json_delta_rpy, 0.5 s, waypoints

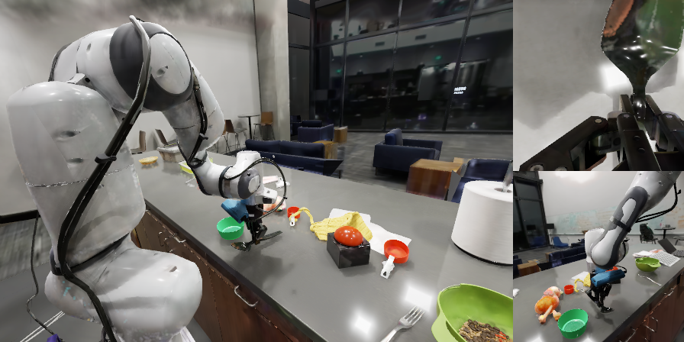R 417 149 38, -2 -1 -100, 22 98 -1, 15. Camera -14 -341 543, 65 69 -33, 71 -70 -8

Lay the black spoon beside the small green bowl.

{"arm": {"position": {"x": -9.9, "y": 18.4, "z": -6.0}, "rotation": {"roll": 0.7, "pitch": -1.0, "yaw": 10.6}, "grip": 0.00}}
